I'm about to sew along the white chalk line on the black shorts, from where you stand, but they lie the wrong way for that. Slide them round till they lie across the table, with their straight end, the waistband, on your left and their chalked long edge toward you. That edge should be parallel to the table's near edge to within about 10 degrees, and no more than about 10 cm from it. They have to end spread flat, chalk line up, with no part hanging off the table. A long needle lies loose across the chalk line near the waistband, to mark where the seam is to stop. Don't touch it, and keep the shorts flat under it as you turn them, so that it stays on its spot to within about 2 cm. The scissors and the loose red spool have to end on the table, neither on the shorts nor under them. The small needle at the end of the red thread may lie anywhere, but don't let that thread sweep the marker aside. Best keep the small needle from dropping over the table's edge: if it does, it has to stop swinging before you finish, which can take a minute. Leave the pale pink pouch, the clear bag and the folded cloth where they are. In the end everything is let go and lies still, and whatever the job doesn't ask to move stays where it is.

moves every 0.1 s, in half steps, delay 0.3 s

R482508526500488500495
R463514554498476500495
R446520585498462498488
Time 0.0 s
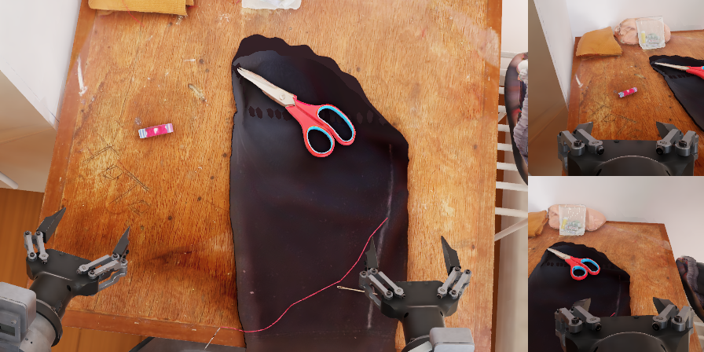C577 R548759290499556583600499502090e563683145 L448760298524561576596498471090e404680160

R433524603498454498490
R434526611498450498485
R432528611498450498490
R434530611498452496486
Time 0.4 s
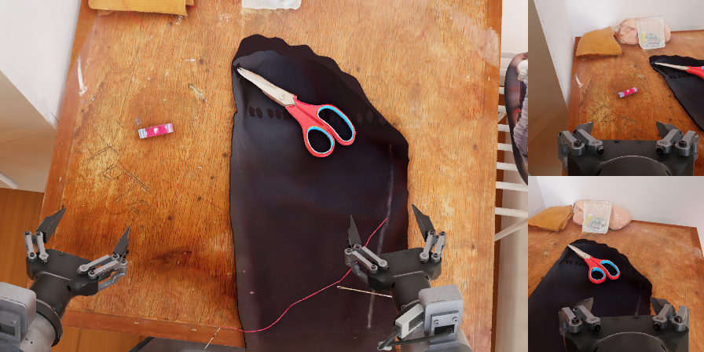C577 R539762301482558580597499523081e571692158 L448760298524561576596498471090e404680160

R434530611498452496490
R438530608498454498487
R443530604498456498491
R459524576498468496492
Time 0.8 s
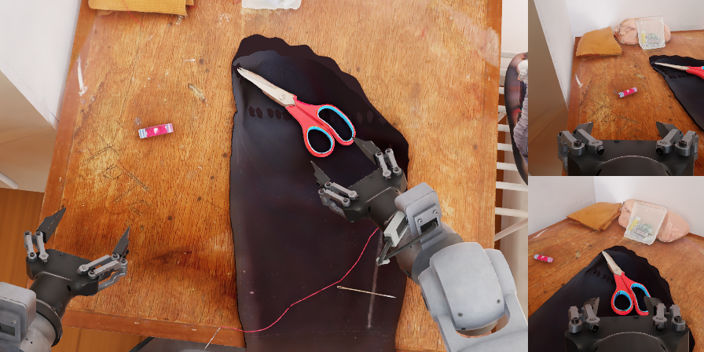C577 R523768323455559567583500556064e582703188 L448760298524561576596498471090e404680160

R477518552498480496495
R488512521498490500500
R497504508
hold
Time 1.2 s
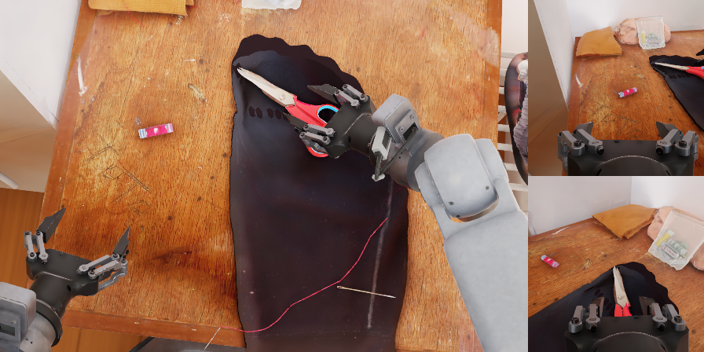C577 R513772340439561551564500577052e584707217 L448760298524561576596498471090e404680160

hold
hold
hold
hold
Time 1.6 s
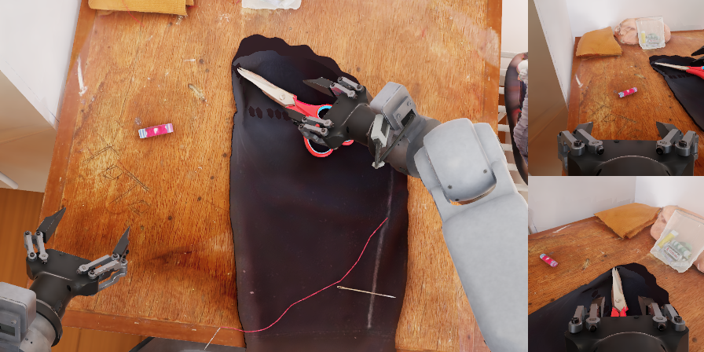C577 R512773342438561549562500578050e583706222 L448760298524561576596498471090e404680160

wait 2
R494514505
R487526509
R489536509
R495538509
R500532504
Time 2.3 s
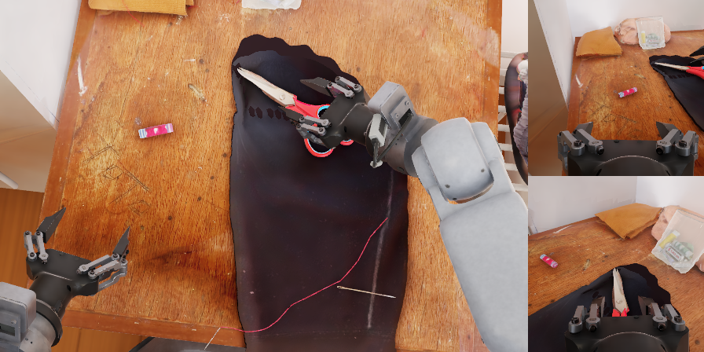C577 R511775342437561549562500579050e582707222 L448760298524561576596498471090e404680160

R502524502
R504512502502500498460
R502504502502500498460
R502502498500500498461
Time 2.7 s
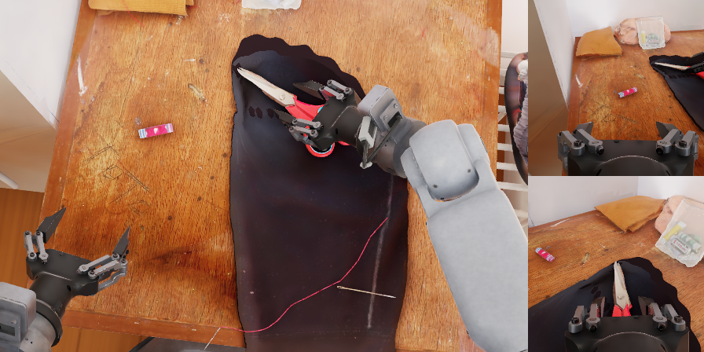C577 R509781343437561549562501579050e579708225 L448760298524561576596498471090e404680160

R502502498500502498475
R502504498500502500475
R502504498500500500475
R502478500
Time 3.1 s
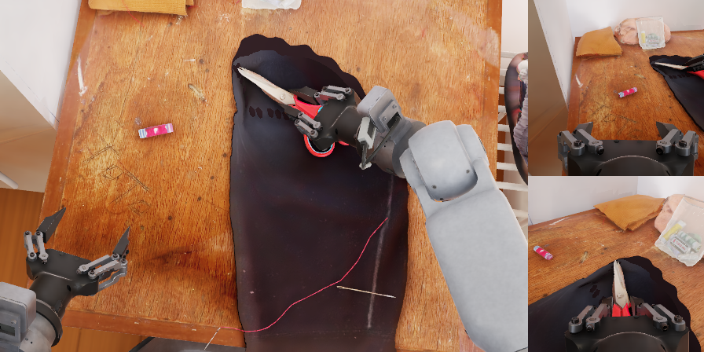C577 R509782344438561549562500579026e579708225 L448760298524561576596498471090e404680160

R502454500
R502444504
R500448504
R500470500
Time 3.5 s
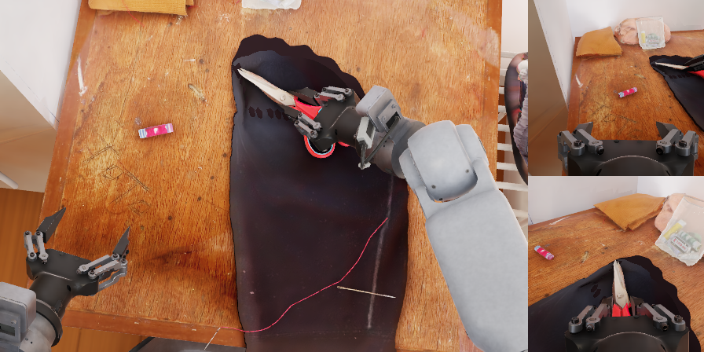C577 R510780343438562549562500578026e579708224 L448760298524561576596498471090e404680160

R498486502
hold
hold
hold
